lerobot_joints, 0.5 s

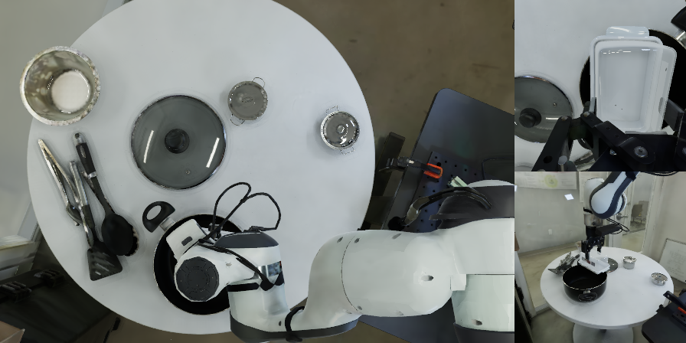R joints 17 23 8 -119 -7 143 16, 536 248 214, 2 0 -100, -23 97 0, 79. Camera 486 94 1393, 3 -4 -100, -93 -38 -1
{"j1.pos": 16.7, "j2.pos": 22.9, "j3.pos": 8.2, "j4.pos": -119.5, "j5.pos": -7.1, "j6.pos": 143.0, "j7.pos": 16.1, "grip.pos": 90}

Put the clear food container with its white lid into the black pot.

{"j1.pos": 19.6, "j2.pos": 31.0, "j3.pos": 8.6, "j4.pos": -109.3, "j5.pos": -7.8, "j6.pos": 139.9, "j7.pos": 19.1, "grip.pos": 44}
